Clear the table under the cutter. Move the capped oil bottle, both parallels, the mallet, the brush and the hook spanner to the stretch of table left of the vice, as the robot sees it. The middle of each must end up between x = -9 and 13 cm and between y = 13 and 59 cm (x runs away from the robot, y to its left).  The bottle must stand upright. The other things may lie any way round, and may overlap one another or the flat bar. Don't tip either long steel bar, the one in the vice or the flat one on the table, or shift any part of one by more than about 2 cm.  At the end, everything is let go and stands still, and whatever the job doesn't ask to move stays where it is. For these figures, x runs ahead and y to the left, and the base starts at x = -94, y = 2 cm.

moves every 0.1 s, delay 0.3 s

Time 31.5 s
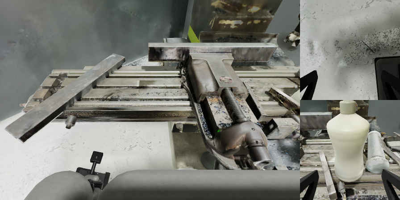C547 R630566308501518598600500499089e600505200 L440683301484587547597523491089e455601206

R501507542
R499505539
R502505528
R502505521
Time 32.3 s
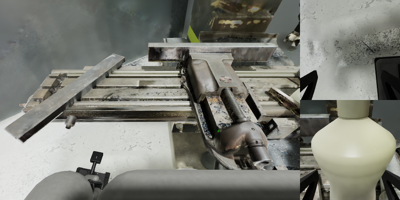C545 R627569335500517599600500500089e610505226 L439682308484587547597523490089e454601212

R503499501500500500460
R503499501500500500460
R503499501500500500460
R503499501500500500460
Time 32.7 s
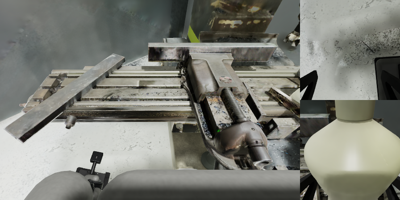C545 R627569337500517599600500500086e611506228 L439682308484587547597523490089e454601212

R502499501500501500460
R502499501
R502499501
R502499501
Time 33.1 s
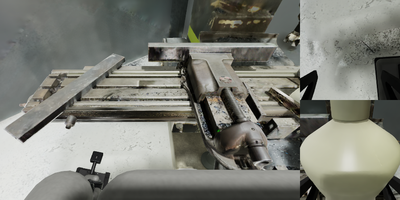C545 R627569337500517599600500500082e611506229 L439682308484587547597523490089e454601212

R503499500
R503499500
R503499500
R503499500
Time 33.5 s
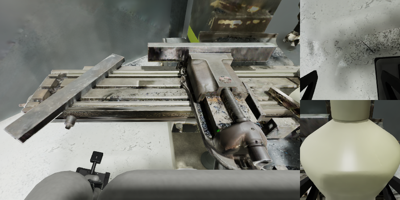C545 R627569338500517599600500500082e611506229 L439682308484587547597523490089e454601212

R502499500
R502492501
R501485501
R493476503500499500490
R487468503501497500490
R475453508503494500490
R468444509504492499490
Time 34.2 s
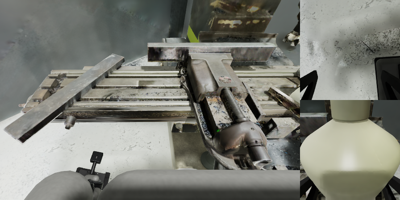C545 R627569338500520598600500500082e611505227 L439682308484587547597523490089e454601212

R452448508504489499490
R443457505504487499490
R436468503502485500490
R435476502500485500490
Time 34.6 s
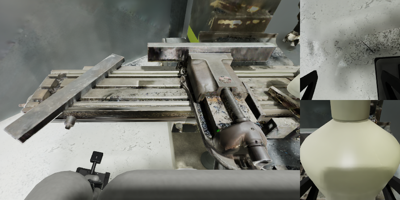C545 R618555340493520598600502506082e608504219 L439682308484587547597523490089e454601212

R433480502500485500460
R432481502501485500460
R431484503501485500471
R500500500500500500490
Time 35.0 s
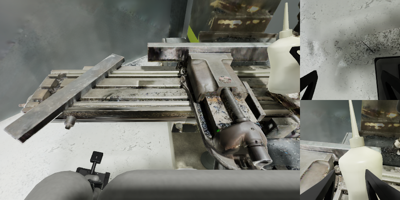C545 R594544342475518595597503525036e607504215 L439682308484587547597523490089e454601212

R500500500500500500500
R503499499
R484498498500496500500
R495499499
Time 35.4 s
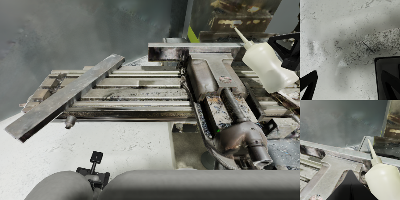C545 R579540343465517592593502536000e608504218 L439682308484587547597523490089e454601212

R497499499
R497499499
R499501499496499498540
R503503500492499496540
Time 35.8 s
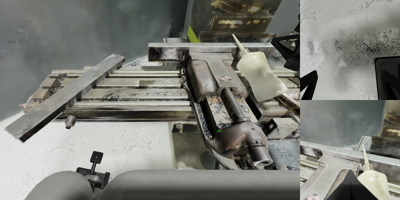C545 R578540343464516592593503536000e608504217 L439682308484587547597523490089e454601212

R507504502485498494540
R510506502479497492540
R514507503476496489540
R513510503474496488535
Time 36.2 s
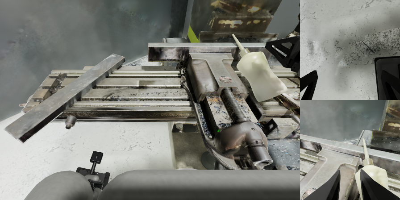C545 R578543343464527589593502537035e608503218 L439682308484587547597523490089e454601212

R512510503473496488518
R510511503472496488506
R510511503472496488500
R509513503473496488500
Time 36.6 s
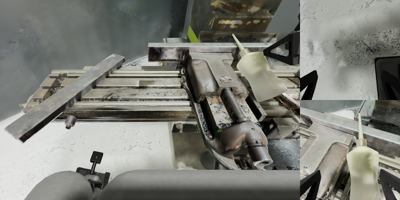C545 R585547344468561572591500540086e610501226 L439682308484587547597523490089e454601212

R508511503478496489500
R506510502482497491500
R503506501488498494500
R502503502492499496500
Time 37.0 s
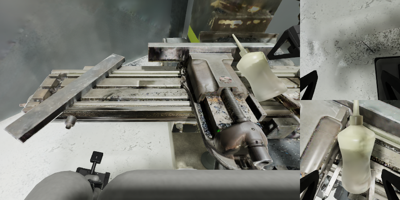C545 R590551345478588543590501544088e611498243 L439682308484587547597523490089e454601212

R501500501496499499500
R501499501e496495502
R501498500e497495498
R501496500
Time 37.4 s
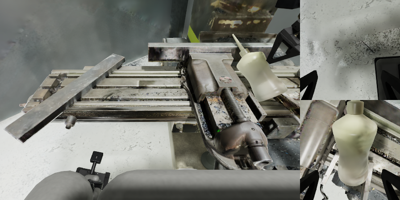C545 R591554345485595528588501547088e610498254 L439682308484587547597523490089e454601212

R499493502
R500495501
R501498500
hold
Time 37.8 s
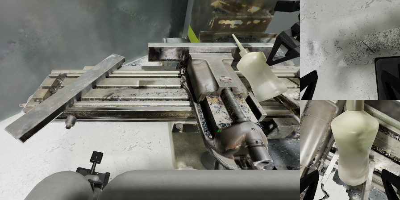C545 R592555345484595526589502546088e610498254 L439682308484587547597523490089e454601212

hold
hold
hold
hold
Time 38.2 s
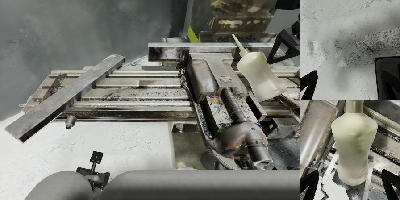C545 R592554345484595527588502547088e610498255 L439682308484587547597523490089e454601212

R501506503500501499500
R502513507499501498500
R500527510
R496539512498501499500
R495542509
R494535507
R494525505
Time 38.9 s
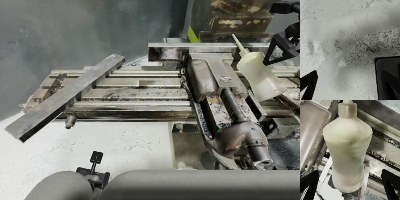C545 R592560349487595529589498546088e610499257 L439682308484587547597523490089e454601212

R496520504
R497515503
R498512502
R499507500
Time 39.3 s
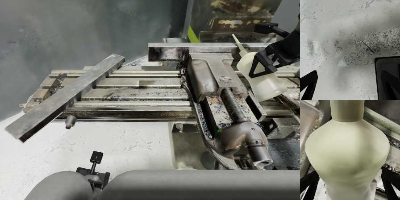C545 R591572352488595528589498546088e610503263 L439682308484587547597523490089e454601212

R499504499
R499501499500500501460
R499501499500500501460
R500501499499500501460
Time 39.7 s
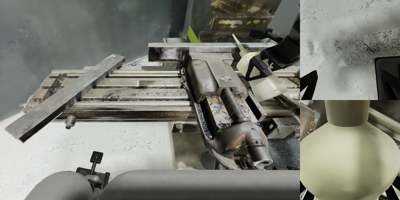C545 R590575353488595527589498546088e610504264 L439682308484587547597523490089e454601212

R500501499499501500460
R499501499499500501460
hold
hold
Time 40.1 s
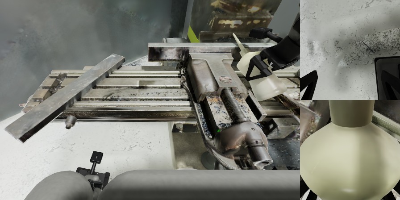C545 R590575353487595528589498546081e610504264 L439682308484587547597523490089e454601212

R499501498
hold
hold
hold
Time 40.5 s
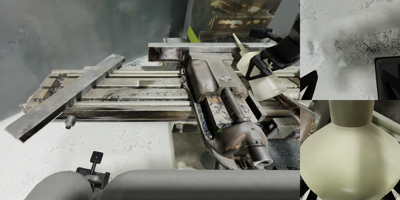C545 R590575353487595528589499546081e610504264 L439682308484587547597523490089e454601212

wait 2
R500493499
R501485499499501500490
R496472498501500500490
R493463498503498500490
R478444501508495502490
R470434500511493503490
R455436500512491505490
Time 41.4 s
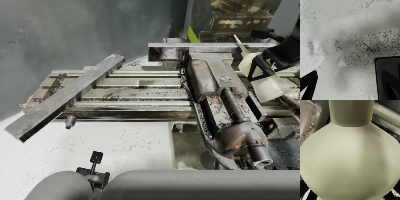C545 R590573351486596524589501545081e610503263 L439682308484587547597523490089e454601212

R447443500512490505490
R440453501512489505490
R437455503514488506490
R430465503515487508490
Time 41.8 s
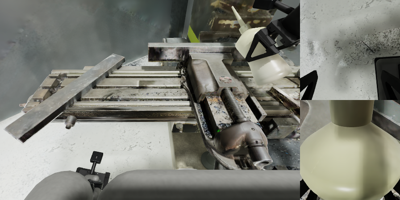C545 R576554350477592532584502554081e609498259 L439682308484587547597523490089e454601212

R429473502515488509490
R429489500514488510490
R430500499513488511490
R430505499512489512490
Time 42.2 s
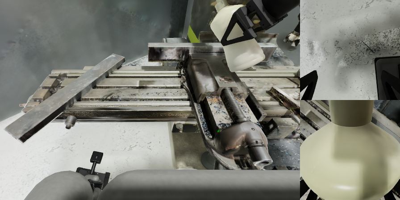C545 R551542350462583541575501566081e607496259 L439682308484587547597523490089e454601212

R431506499511489513490
R429505498511489513490
R429504499511488513490
R429506499511488514490
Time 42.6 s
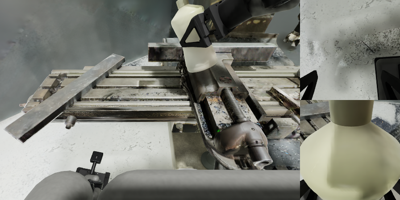C545 R524544350443568546564501577081e606498266 L439682308484587547597523490089e454601212

R429507498510488515490
R430510497509488515490e474526545
R431511499508489515490e468529545
R434511500508490514490
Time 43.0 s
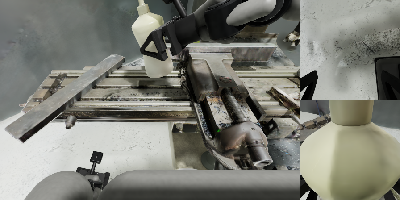C545 R497548350425549544551501586081e602506281 L439682308484587547597523490089e454601212

R432508498508489516490
R446516497505491512490
R459519497504493510490
R478518497503496506490
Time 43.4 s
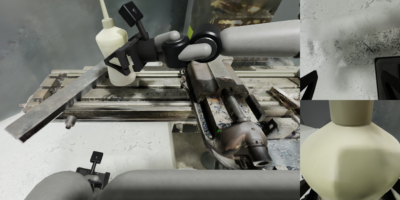C545 R472555350411529536537501593081e591520297 L439682308484587547597523490089e454601212

R490513499502499503490
R497507500
R497501501
R497496501
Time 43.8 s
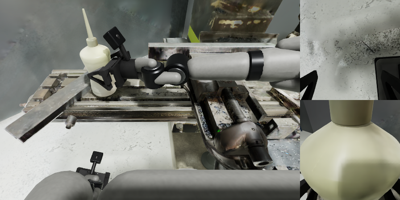C545 R459567349407520530531502595081e582534305 L439682308484587547597523490089e454601212

R498495501
R498494501
R498494501
R498494502
